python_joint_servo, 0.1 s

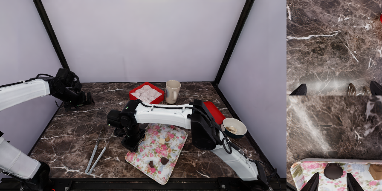R joints 73 142 127 -76 1 10, 165 46 39, -1 -2 -100, 87 -50 0, 44. L joints -9 86 64 -41 8 -21, 352 319 133, 41 -22 -89, 11 -95 28, 95. Camera -171 -3 652, 76 1 -65, 0 -100 -1
right.servo_j([1.272, 2.478, 2.221, -1.334, 0.009, 0.174])
right.gripper.move(0.044)
left.servo_j([-0.155, 1.502, 1.117, -0.716, 0.143, -0.368])
left.gripper.move(0.095)

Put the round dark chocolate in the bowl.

right.servo_j([1.271, 2.480, 2.145, -1.264, 0.009, 0.172])
